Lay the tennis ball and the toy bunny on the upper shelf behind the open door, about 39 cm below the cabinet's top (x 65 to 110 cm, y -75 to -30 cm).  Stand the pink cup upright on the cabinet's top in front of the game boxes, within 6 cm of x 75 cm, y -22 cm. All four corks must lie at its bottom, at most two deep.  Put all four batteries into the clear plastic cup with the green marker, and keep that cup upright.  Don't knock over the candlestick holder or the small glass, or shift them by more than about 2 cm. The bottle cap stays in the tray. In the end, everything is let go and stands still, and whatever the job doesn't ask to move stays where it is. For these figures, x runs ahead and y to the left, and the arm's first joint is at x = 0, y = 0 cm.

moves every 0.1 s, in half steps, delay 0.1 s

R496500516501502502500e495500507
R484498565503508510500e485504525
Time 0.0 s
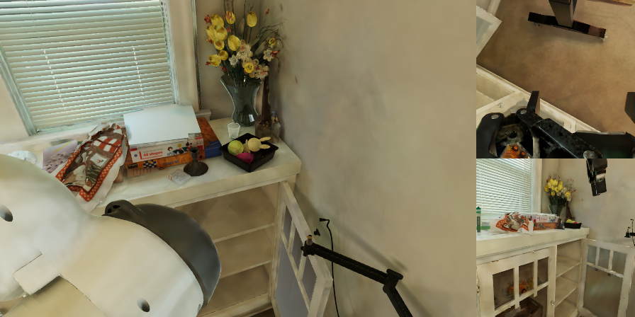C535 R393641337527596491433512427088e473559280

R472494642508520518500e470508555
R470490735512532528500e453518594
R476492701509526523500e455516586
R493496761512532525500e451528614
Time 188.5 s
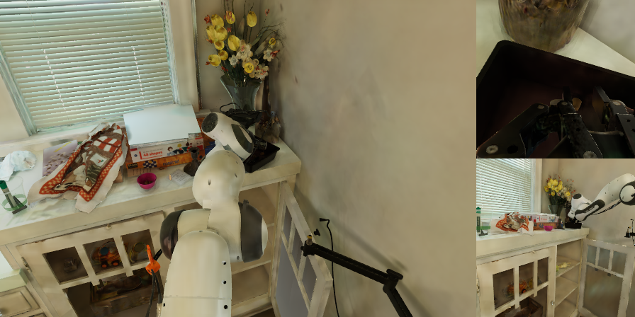C535 R524672511552563558582482446029e487623356

R515504510506504499500
R516494507506504499500
R515502503504506500500
R517514502504506500500
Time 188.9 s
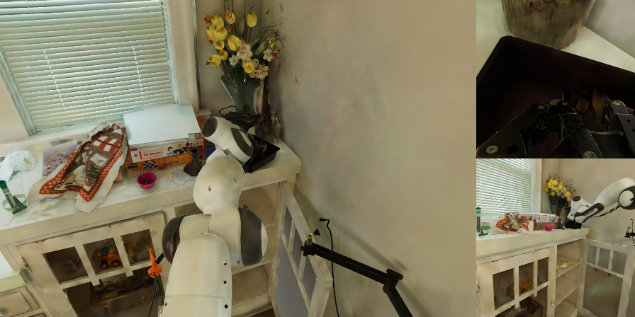C535 R524672512552562559582482446029e488627356

R516522500503506501500
R513524499
R513518499
R513512499
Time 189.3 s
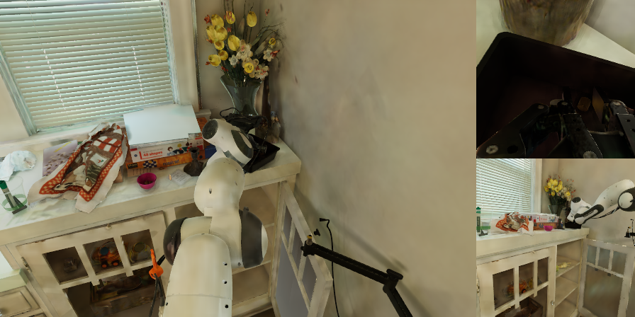C535 R524675512553562558582482445029e488629357

R513508499
R512506497
R511504498503504501471
R511502498503504501471
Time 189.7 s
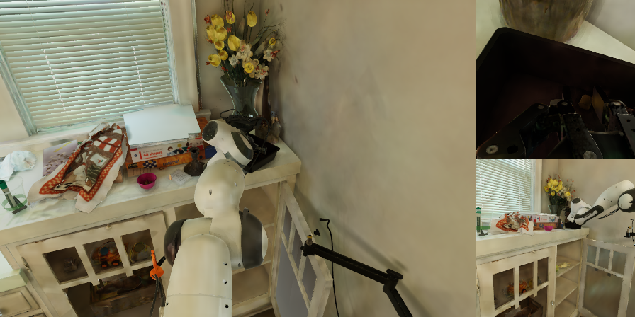C535 R524676512553562558582482445026e488630357

R511502498503502501475
R511502498502502499484
R511502498503502501488
R509504499503502501488
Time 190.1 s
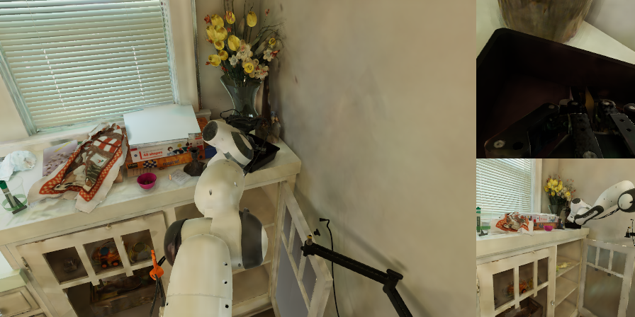C535 R525676512554561558581482444013e488630357

R506504499503502501488
R502504499
R499504498
R499504498
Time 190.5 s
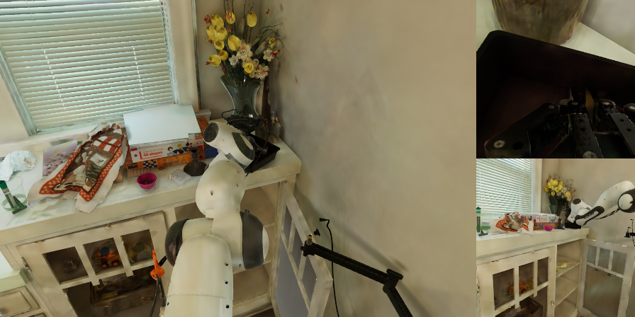C535 R526676512554560559581483443013e488630357

R499502498
R499478498
R498454497
R493420492498502508490
R489394485497504518490
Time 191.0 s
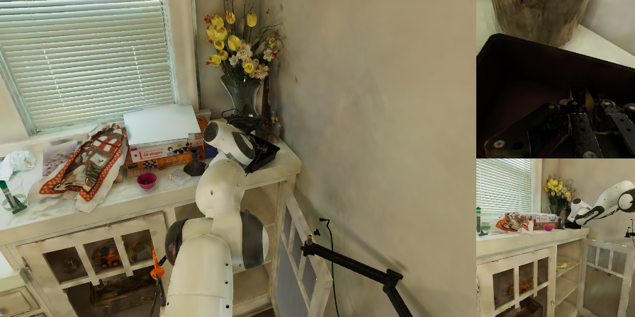C535 R526673513554560560581484443013e489628356

R484394472494506529490
R478406462490508538490
R473428453489508544490
R468444449488508547490
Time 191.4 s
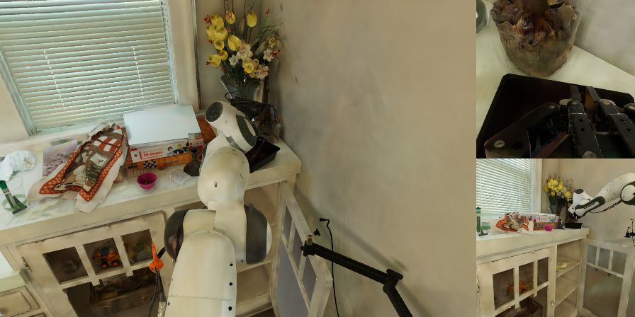C535 R525657511546566559579499439013e490620355

R465454448488508547490
R463456448486506548490
R469472455488504535490
R474486464489500520490
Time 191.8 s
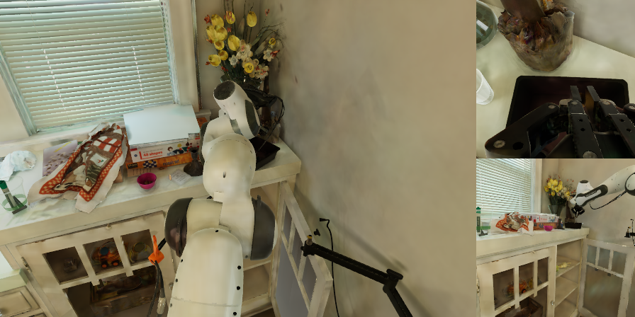C535 R522649507534575557574516435013e492612352

R479500473490496511490
R481510476488496507490
R483508480490496506490
R487504482490496503490
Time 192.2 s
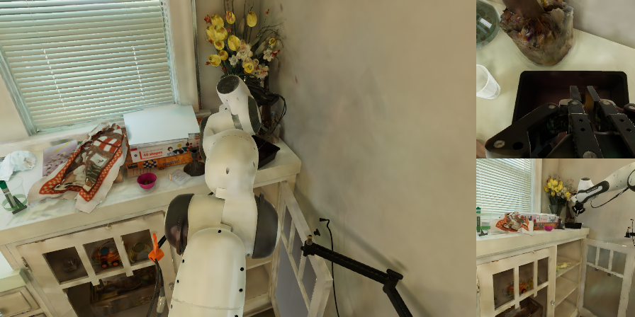C535 R520649506531577556574517435013e492609351

R491498484492496502490
R495496487494498501490
R498496492
R500498496
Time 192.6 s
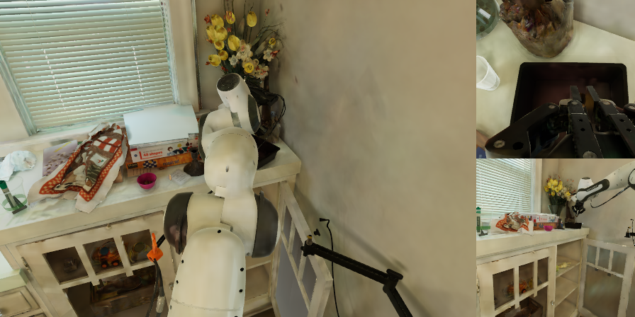C535 R519649504529579553574516435013e492608350

hold
R501504502
R502504503
R502502503
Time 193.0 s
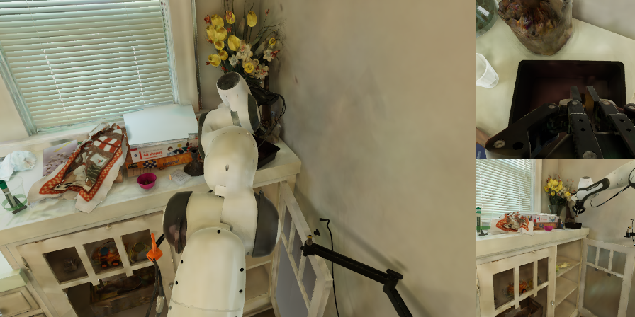C535 R519649503529580553575516435013e492607350

R500500504
R500500504
R500500504
R500500504
R500500504
R500500504
R500500504
R500500504
R500500504
R500500504
R500500504
R475500494
R453498483500500500490
R427498471497500499490
R414496455
R416492447495502499490
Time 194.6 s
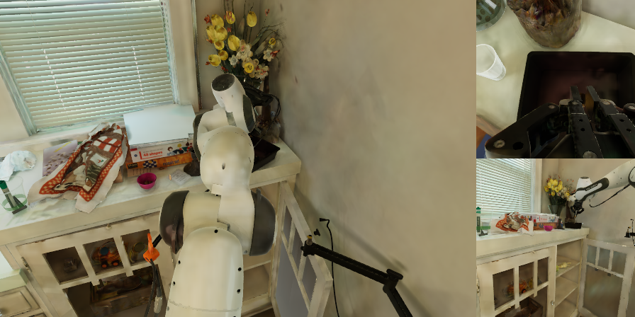C535 R510650503528580553575516436013e489605349

R418492439
R424494433495502499490
R426496432494502497490
R425496431495504496490
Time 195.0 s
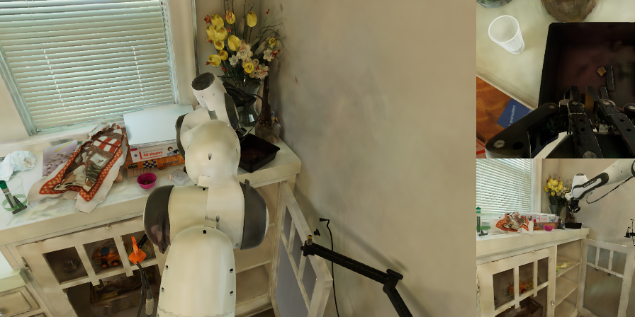C535 R496650498527582551576515437013e485598345

R425496431495504496490
R424498429495504496490
R426498430494504497490
R430498427494504497490
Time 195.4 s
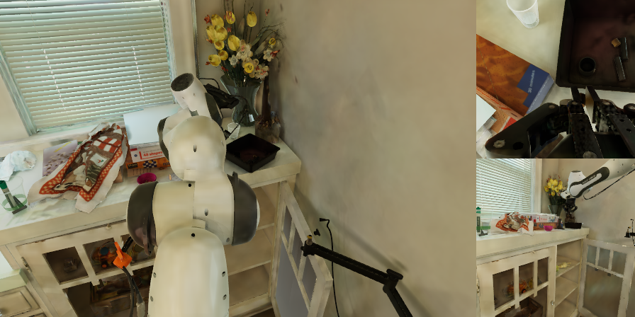C535 R482650492526582550577514437013e480592341

R432496426493506495490
R432496426493506495490
R431496425493506495490
R432496426493506495490
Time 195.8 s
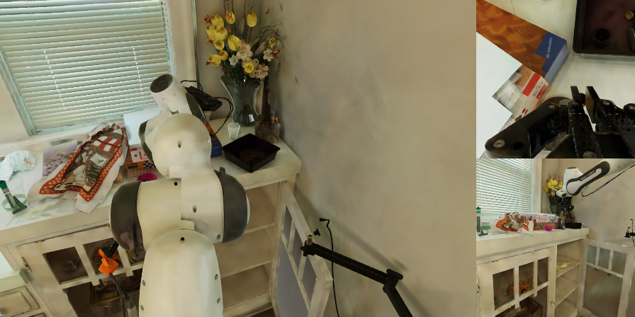C535 R468650486525584549577513438013e476588338

R433496428493506495490
R431496429494506494490
R432496431494504494490
R432496431494504494490
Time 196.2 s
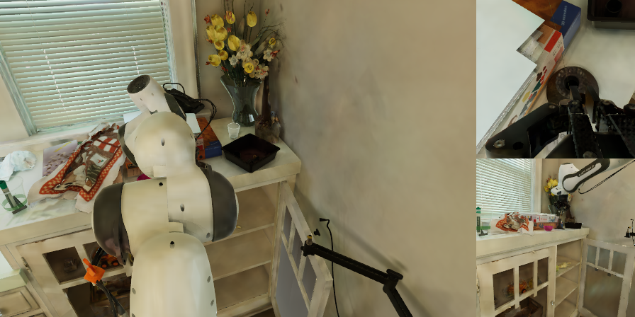C535 R454650480525585547577511437013e472585335

R432496431493504495490
R433496433494506497490
R434494434495506496490
R434494434495506496490
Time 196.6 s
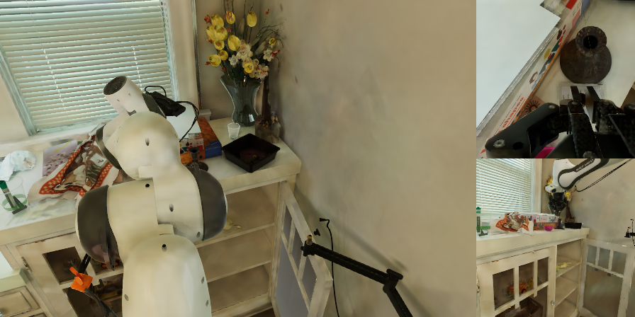C535 R440650473525586544577510437013e468584333

R434494434494504494490
R433500437494504494490
R434504439496504493490
R444506447497506495490
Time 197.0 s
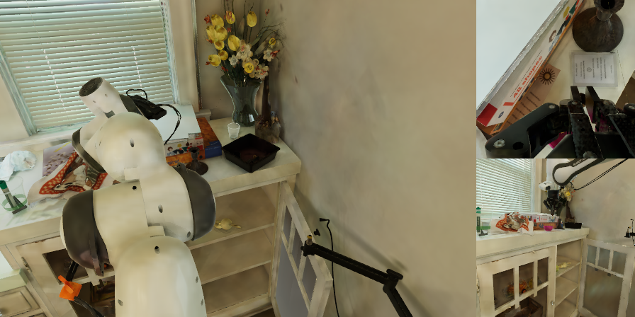C535 R427650466524588542578508438012e464583331

R458528455497506495490
R470550464497506495490
R492570479499506494490
R507580489501504495490
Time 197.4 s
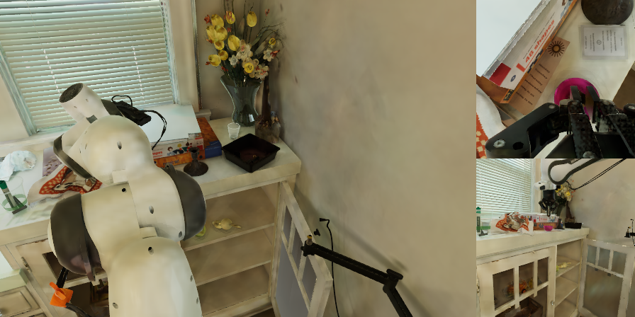C535 R419656461525588540578506437012e461584331

R516578495502504496490
R516570500
R519556501
R516544500
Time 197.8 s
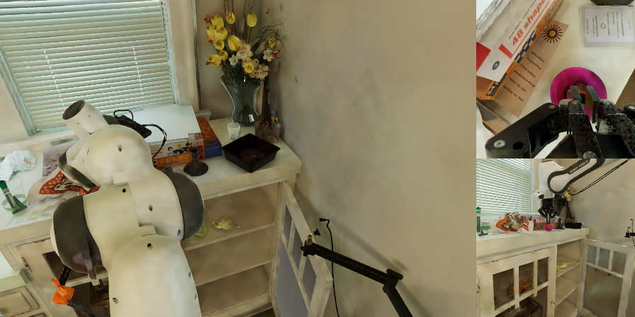C535 R419667461526588538577505436012e460586333

R513526499
R512512497
R512504497505502497514
R512500497505502497509
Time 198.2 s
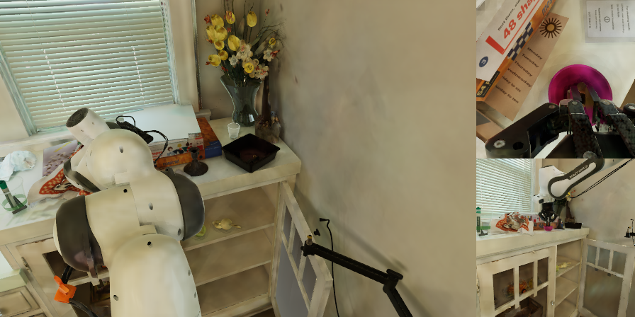C535 R419671461527588538577504436012e460587334

R512500497505502497508
R512500497
R511500496
R509498495
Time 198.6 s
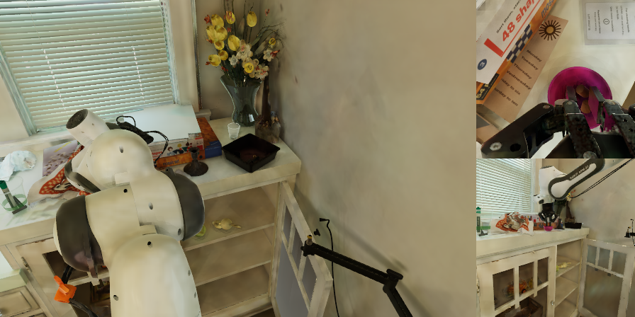C535 R420671461527588540577505436021e460587334

R506494494
R503492494
R501492495
R500496496
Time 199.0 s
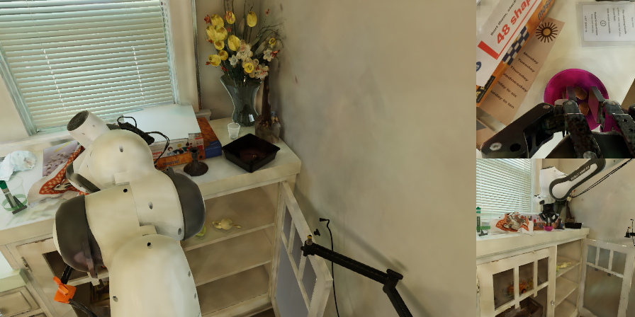C535 R421671461528587540576505436021e460586333

R498476497498500501515
R498454497498500501515
R492424482491500508512
R486402464482498513500
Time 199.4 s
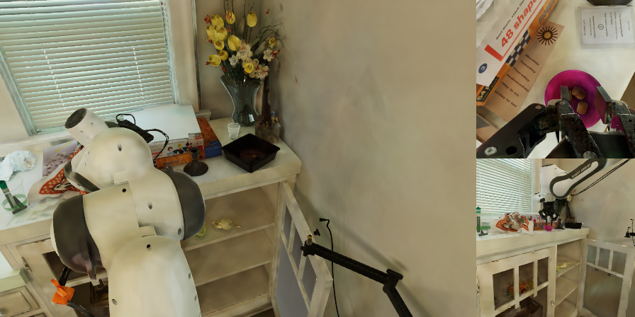C535 R421666461527587541576507436036e461584331

R478386446473498518500
R472376440468496521500
R478412455474494515500
R486454476481494511500
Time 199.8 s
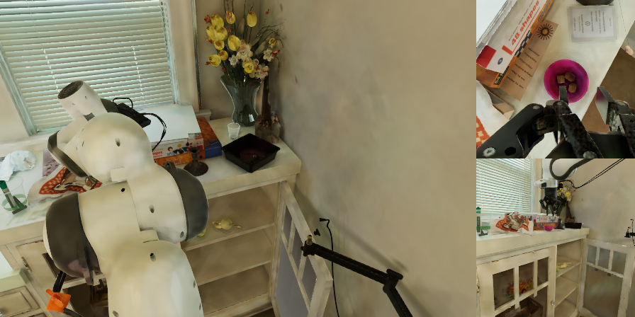C535 R418648453520592533575507434036e463580327

R490492492487494505500
R493512500489496504500
R491514501489496504500
R491512501489496504500
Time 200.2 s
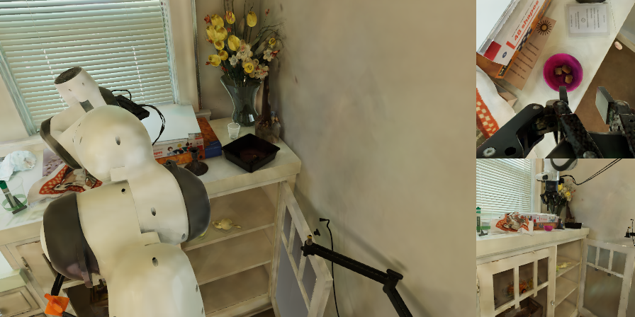C535 R418646451519593531575506435036e463579326

R491506505492496502500
R493500508
R493496508
R496496505
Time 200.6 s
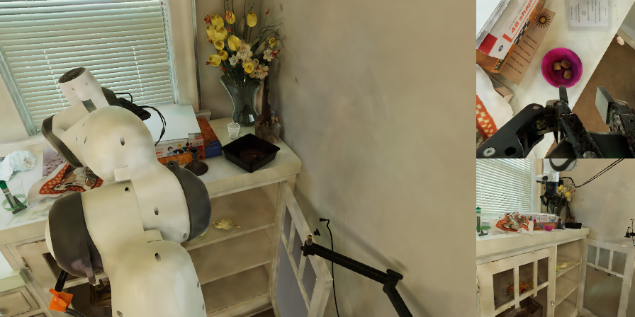C535 R417647451517594528576505436036e463580327

R498496504
hold
hold
hold
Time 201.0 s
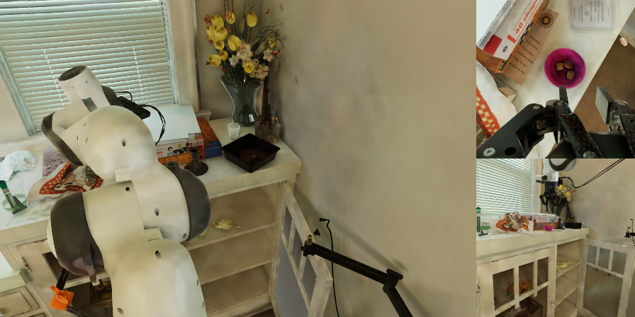C535 R417647452517595528577505436036e463581328

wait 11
R533500520e508504507
R618502579501504502500e529524534
R741506647502508503500e563550568
R715504634503508505500e556550564
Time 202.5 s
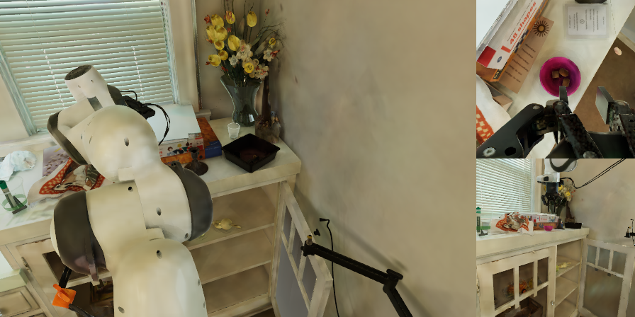C535 R429647458519594527575504434036e467582331

R790510659506508506500e582574584
R689508614507504505500e555562563
R748506619509504504500e573578569
R773506607512504500500e582586565
